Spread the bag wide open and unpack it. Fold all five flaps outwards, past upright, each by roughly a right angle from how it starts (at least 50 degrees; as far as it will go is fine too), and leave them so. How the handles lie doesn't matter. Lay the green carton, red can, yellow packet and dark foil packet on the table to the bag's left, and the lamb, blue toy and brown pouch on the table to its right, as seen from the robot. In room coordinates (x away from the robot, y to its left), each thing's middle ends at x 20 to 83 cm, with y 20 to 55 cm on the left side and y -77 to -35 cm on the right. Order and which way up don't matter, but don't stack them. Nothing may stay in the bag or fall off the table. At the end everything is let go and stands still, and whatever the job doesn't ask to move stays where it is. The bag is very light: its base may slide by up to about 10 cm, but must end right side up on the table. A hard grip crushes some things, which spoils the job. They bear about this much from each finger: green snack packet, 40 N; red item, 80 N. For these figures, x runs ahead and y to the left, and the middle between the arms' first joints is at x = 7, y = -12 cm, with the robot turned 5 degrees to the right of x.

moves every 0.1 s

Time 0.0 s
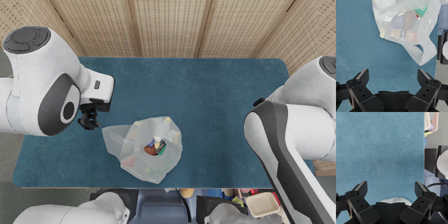C569 R566648288500600496491496400085e556561173 L441643301500600500492500400085e431561182

R505503508500492500500 L498494490493495500460
R511505516501483500500 L495489480487490499460
R516508524501476501500 L493484472481485499460
R519511529500472501500 L492481469478483498460
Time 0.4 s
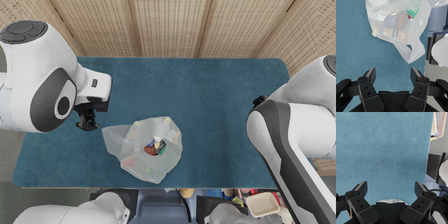C569 R569648291500600499506499400085e557560175 L439640295500600490500490400056e431561182

R520513531499471500500 L494481470476481497460
R520514533498470500500 L496482471475481497460
R519514533498470500500 L503486474477480499460
R519513534498469500500 L510489477479479502468
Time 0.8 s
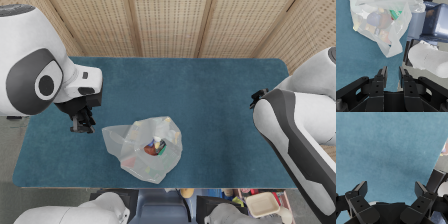C569 R574651299499600499533500406085e561556183 L438635286504595470517470406017e433559186

R520513534498470499500 L525495480484478507478
R520513533499470499500 L537500482488478512488
R515511525499478499500 L532502488492484511500
R515511525499477499500 L532509490494484512500
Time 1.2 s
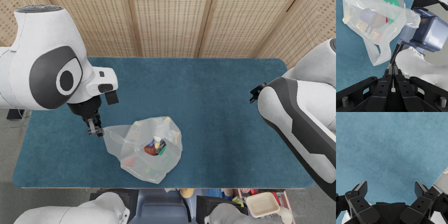C569 R579653306499600500556500417085e563554192 L446635281501592462537464414001e435558189

R516511526499475499500 L532516491496481512500
R517511528499474499500 L531528491498477513499
R518511529499474499500 L529539492500475513499
R514510522498481499500 L519534495501481509499
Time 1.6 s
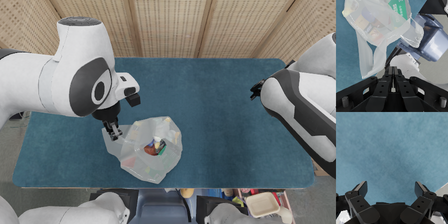C569 R583655312499600500574501432085e565553199 L456641279496592461557470423001e438558189

R511509518498486499500 L517538496502480509499
R508508515499489499500 L517540497503478510499
R505506511499492500500 L514532498502482508499
R504505508499494500500 L519532497502481508499
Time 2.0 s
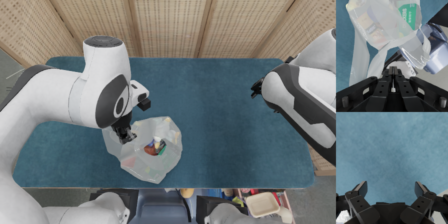C569 R585656315500600500579500439085e565553203 L460650278494593463572478434001e440558189

R502505506499496500500 L523531498504479509499
R501504505499497500500 L531526500507475507499
R501504504 L537522500510474505499
R501504504 L540514500512473504499
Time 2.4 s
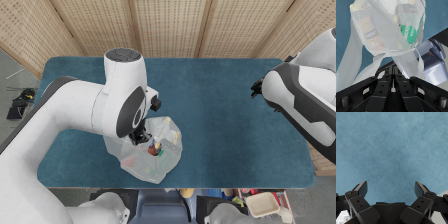C569 R585656316500600500580500441085e565553204 L469656279495594467584487447001e442558190

R501504504 L542509499513473503499
R501504503 L542506498514473503499
R500502502 L542505498515473503499
L542504498515473503499
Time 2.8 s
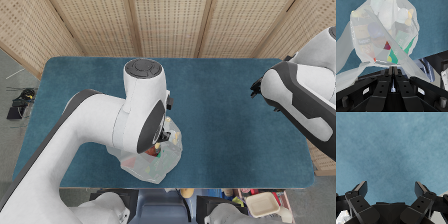C569 R586657317500600499581499442085e565553206 L484657280499598480596496472001e445561184

L542504498515473503499
L536506499514473503499
L531508499513474503499
L506516500505477504499
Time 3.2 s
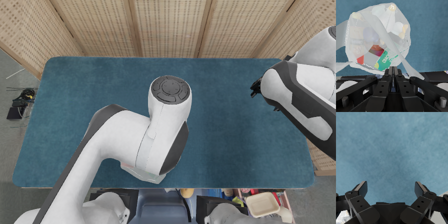C569 R586657317500600499581499442085e565553207 L496658279498600493600502496001e448564179

L483524500498479505499
L473525502495483504499
L466531504493484504499
L466535502491485505499
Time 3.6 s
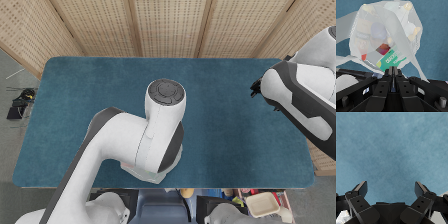C569 R586657317500600499581499442085e565553207 L489663280495599490599506511001e451564180

L472533501492487505499
L480540502494491503499
L487546503497495502499
L492542503499497501499
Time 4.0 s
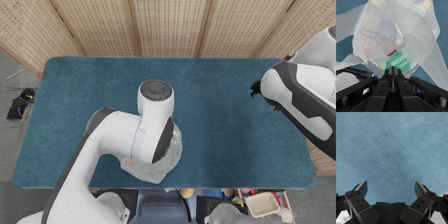C569 R586657317500600499581499442085e565553206 L483673280494599484598509518001e453562186

L495538501
L498532501
L513518504504498498499
L527506507508498496499
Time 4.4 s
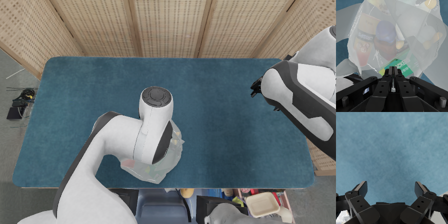C569 R585657317500600499581500442085e565553206 L484681282494599486598509519001e454560192

L539496509512498494499
R500501498 L546497511511498495499
L548500513510498496499
L548505516507498496499
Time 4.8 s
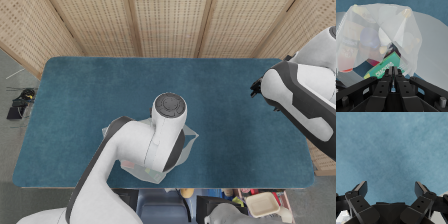C569 R585657317500600499581500442085e565553206 L496679285497600498598503519001e455560192

L547512517504498497499
L547517519501498497499
L546520521499498497499
L545525521497498497499
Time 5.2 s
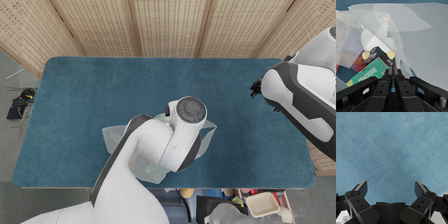C569 R585657317500600499581500442085e565553206 L508683290498600504598501519001e458558201

L543528520496498497499
L535522514496498496499
L530517510495498495499e494496562
L522515506495498495499e503501538
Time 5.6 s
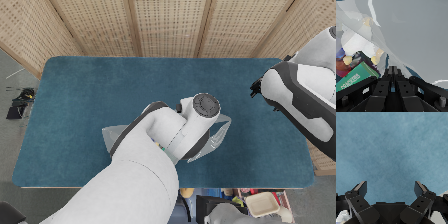C569 R585657317500600499581500442085e565553206 L517689294498600503598501519002e459556219

L519521508497498497499
L516525509
L513527509
L508527511
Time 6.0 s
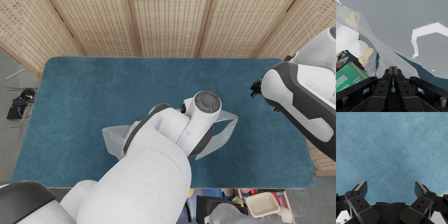C569 R585657317500600499581500442085e565553206 L523694295502600499598498521002e465559223

L506525511
L505521511
L504515510
L503513509
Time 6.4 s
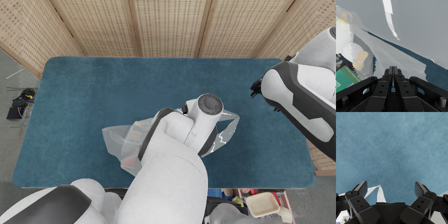C569 R585657317500600499581500442085e565553206 L525700297501600500598499521002e473563222

L503512508
L503512508
L503513508
L503513508
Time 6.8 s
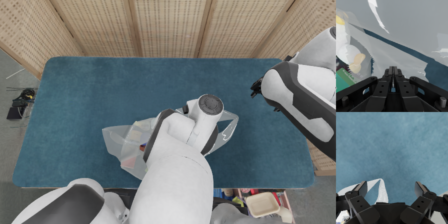C569 R585657317500600499581500442085e565553206 L525702298501600500598499521002e476564223

L502510507
L501508506
L501506505
L501504504
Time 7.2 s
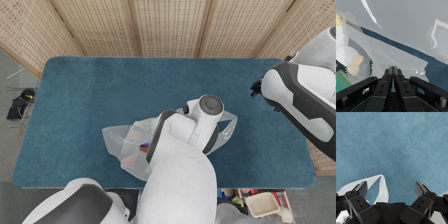C569 R585657317500600499581500442085e565553206 L526703298500600500598500521002e478565223

L501504504
L501504504
L500504504
L500503503
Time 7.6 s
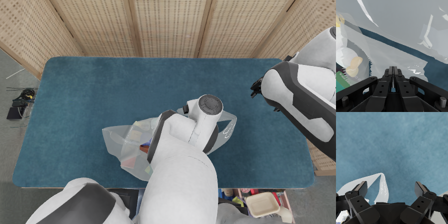C569 R585657317500600499581500442085e565553206 L526704299501600501598499521002e479566223

L500501502
hold
hold
hold
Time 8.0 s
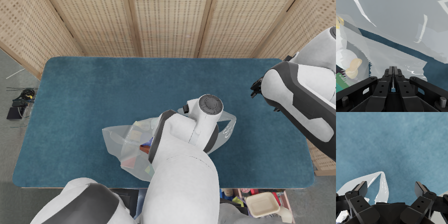C569 R585657317500600499581500442085e565553206 L526704300500600501598499521002e479566223

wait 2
L484483491497500497499
L468466482494501494499
L463454480493501493499
L461459469490500491499
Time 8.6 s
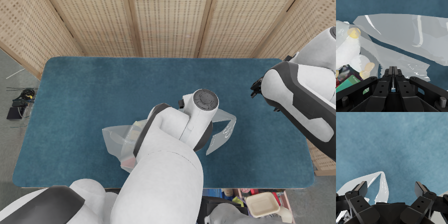C569 R585657317500600499581500442085e565553206 L519695303500600504598499519002e468561225

L463466456486499489499
L471477453485499488499
L468467449484500486499e340506547
L463452451485500484499
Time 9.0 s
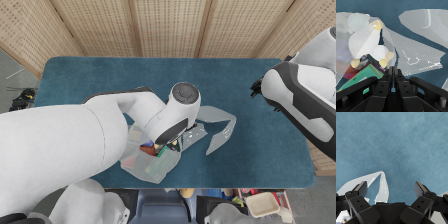C569 R585657317500600499581500442085e565553206 L508688295505600494598497520002e433555237

L456441454487500484499
L451437455488500484499
L455464456488500487499
L461493457488500491499
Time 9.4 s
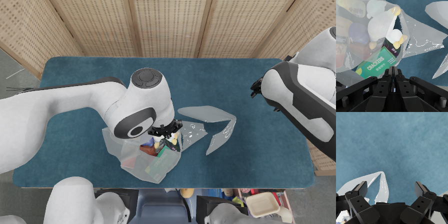C569 R585657317500600499581500442085e565553206 L495673288517597482597487522002e399562234

L470515461489502495499
L484530458491504501499
L495537458492504505499
L500531465495504506499
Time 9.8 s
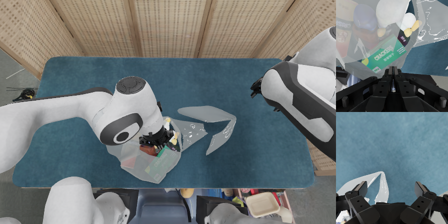C569 R585657317500600499581500442085e565553206 L490678278519594473597487523002e391566233

L513522465498503509499
L500500500500500500499
L500500500
L493502506
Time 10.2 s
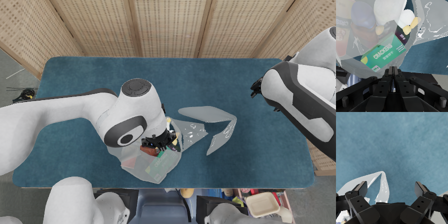C569 R585657317500600499581500442085e565553206 L492677278518595474597487521002e392565233

L492503504
L493504501
L495504498
L497504496
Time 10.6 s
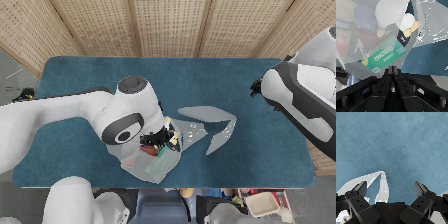C569 R585657317500600499581500442085e565553206 L491677279519595474597487523002e392565233

L498504496
L498504496
L498503495
L499502495
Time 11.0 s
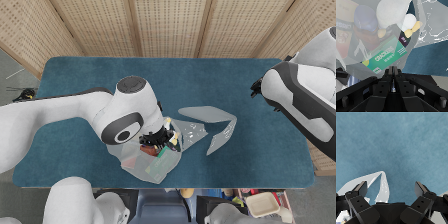C569 R585657317500600499581500442085e565553206 L490678279519594473596487523002e392566233

L500502495
L500501497
L500500498
hold
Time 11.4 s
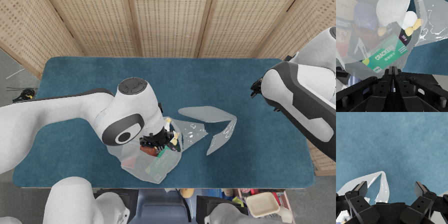C569 R585657317500600499581500442085e565553206 L490678278519594473597487522002e392566233

hold
hold
L492506501
L484512502500501499499
L483519500498500499499
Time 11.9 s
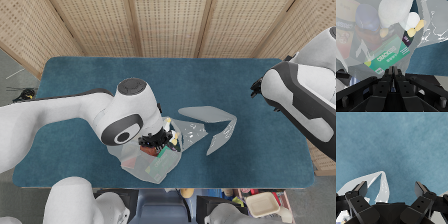C569 R585657317500600499581500442085e565553206 L488680278518594472597488521002e391566234

L485523498497500498499
L494517494498500499499
L504510491500501501499
L517503483502501505499
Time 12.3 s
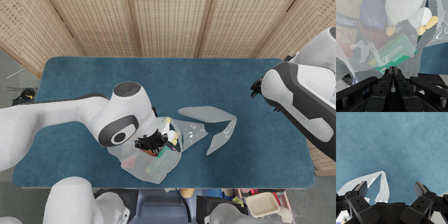C569 R585657317500600499581500442085e565553206 L485684275518593468597489521002e391566234

L528499477504501508499
L534497471505501511499
L538503470508500512499
L538510470510499512499
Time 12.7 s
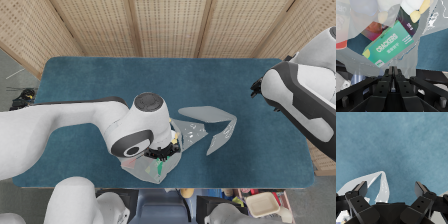C569 R585657317500600499581500442085e565553206 L494683267509596472598496517002e396564237

L538516472511498512499
L535525475512497510499
L534532477513497509499
L532536480514497507499
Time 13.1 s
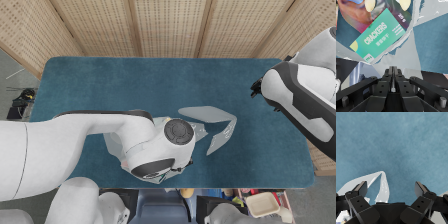C569 R585657317500600499581500442085e565553206 L504687258501599483599502516002e411558238

L528542482512497506499
L525544485511497504499
L520544489509497503499
L515538493508497503499
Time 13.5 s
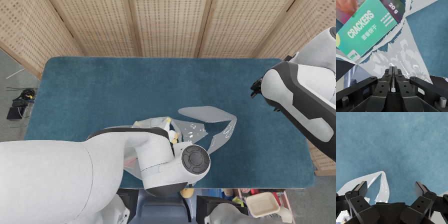C569 R585657317500600499581500442085e565553206 L511697252498600492599503517002e431554235

L511534497506498502499
L509529500504498501499
L508526502503498500499
L507522504503499500499
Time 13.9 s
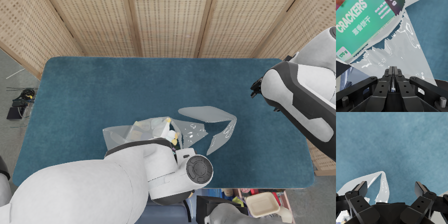C569 R585657317500600499581500442085e565553206 L513705250497600494598504518002e444554231

L506519506503499500499
L506517507503499500499
L506516508503500499499
L507515508504500499499
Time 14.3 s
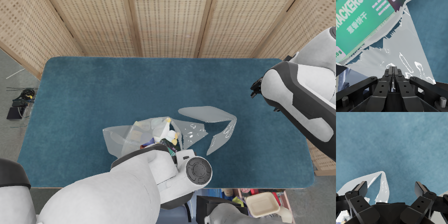C569 R585657317500600499581500442085e565553206 L513708249498600494598504519002e450555228

L507515507504500500499
L506512506504500500499
L506509506504500500499
L505507507503500500499
